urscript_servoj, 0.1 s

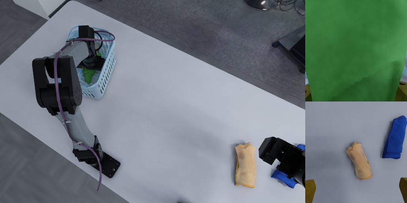R joints -12 76 99 -84 -5 -11, 271 -275 313, 49 -1 -87, 0 -100 2, 93. L joints 35 113 77 -37 -11 8, 327 499 36, 12 32 -94, 49 -84 -22, 66. Camera 51 -7 803, 33 20 -92, 52 -86 0
servoj([-0.2081, 1.3275, 1.7243, -1.4597, -0.0878, -0.1995]) # right
rq_move(0) # right
servoj([0.6117, 1.9717, 1.3382, -0.6483, -0.1995, 0.1405]) # left
rq_move(73) # left

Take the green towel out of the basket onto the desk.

servoj([0.6138, 1.9728, 1.3339, -0.6357, -0.1959, 0.1392]) # left
rq_move(96) # left
